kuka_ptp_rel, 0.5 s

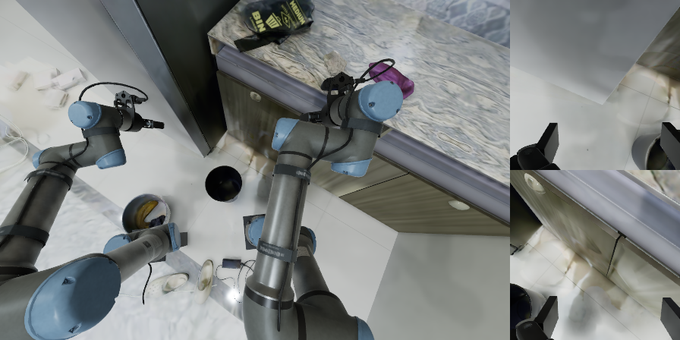R joints -110 -66 -107 -71 100 -18, 366 -500 859, 45 2 -89, 0 -100 -2, 88. L joints -82 -79 -122 -45 77 18, 505 150 701, 42 -16 -89, -26 -96 5, 88. Camera 26 -224 1426, 29 -6 -95, -12 -99 3

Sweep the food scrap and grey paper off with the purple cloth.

L: PTP_REL {A1 -5.27, A2 -22.71, A3 -9.80, A4 28.87, A5 -6.09, A6 6.39}
